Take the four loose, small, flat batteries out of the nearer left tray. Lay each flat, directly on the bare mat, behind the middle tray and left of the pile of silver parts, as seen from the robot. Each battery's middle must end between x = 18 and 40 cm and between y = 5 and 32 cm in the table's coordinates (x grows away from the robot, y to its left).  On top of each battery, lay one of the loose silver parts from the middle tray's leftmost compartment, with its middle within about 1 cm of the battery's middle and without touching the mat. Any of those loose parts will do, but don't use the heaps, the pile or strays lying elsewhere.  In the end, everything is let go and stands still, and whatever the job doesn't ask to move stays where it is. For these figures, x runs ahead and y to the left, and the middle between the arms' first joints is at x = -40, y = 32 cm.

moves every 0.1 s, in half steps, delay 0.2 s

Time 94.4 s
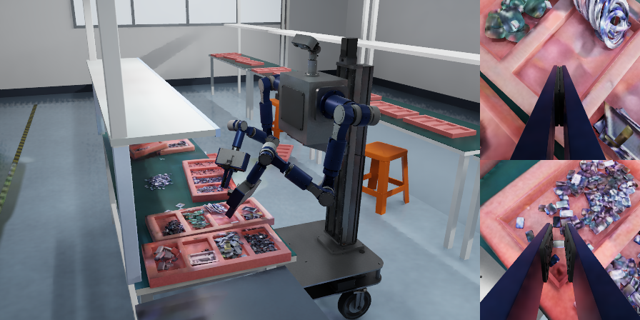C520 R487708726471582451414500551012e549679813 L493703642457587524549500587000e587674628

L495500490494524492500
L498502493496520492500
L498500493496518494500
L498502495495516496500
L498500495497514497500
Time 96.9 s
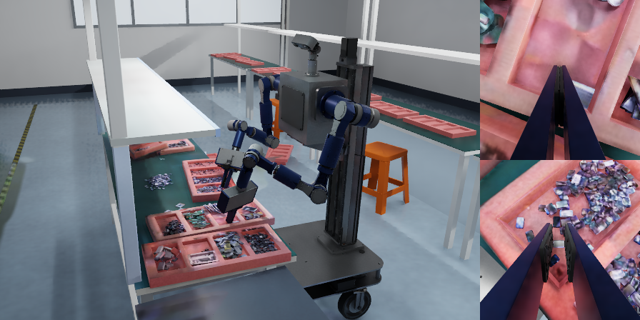C520 R487708726471582451414500551012e549679813 L494708640475593527574501567000e577667618

hold
L499498508
L497500514
L497500520
L498500523
L501500522
L500500517
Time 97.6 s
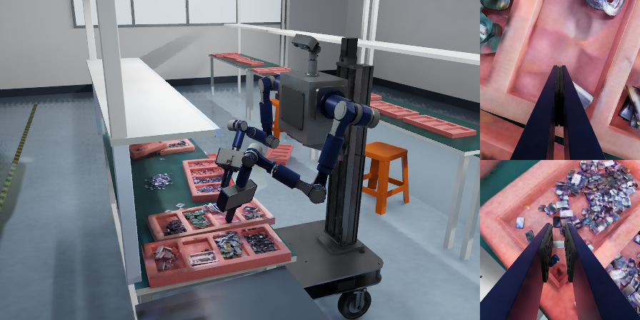C520 R487708726471582451414500551012e549679813 L493708644475593527574501567000e577667619

L497498509
L494494504
L495488502
L497482503
L499478497501498503540
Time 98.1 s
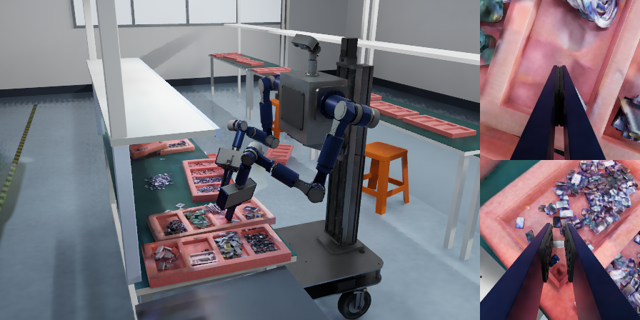C520 R487708726471582451414500551012e549679813 L493708647475593528574500567000e576668621

L500476494503494503540
L502480494505484504540
L501484496506476506526
L504484495506472508513
L505482493507468509500
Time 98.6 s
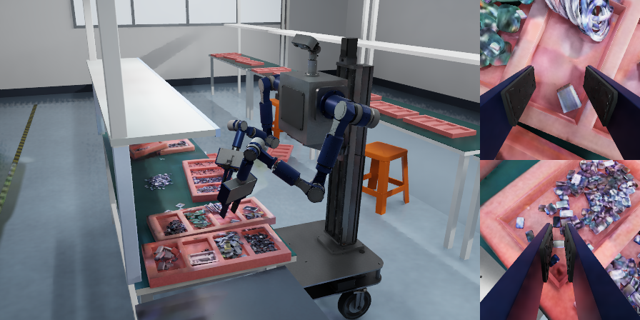C520 R487708726471582451414500551012e549679813 L492702646470591528569500573058e577668622

L505482493507466509500
L505482493507468511500
L506484496505472510500
L506488496504474508500
L504496495504476508500
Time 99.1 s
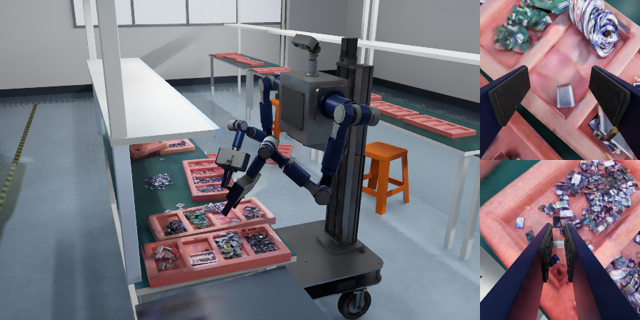C520 R487708726471582451414500551012e549679813 L494697644455586522544500590065e585673629

L503500497504480508500
L503512499502490505500
L502518501
L503518499
L501514498
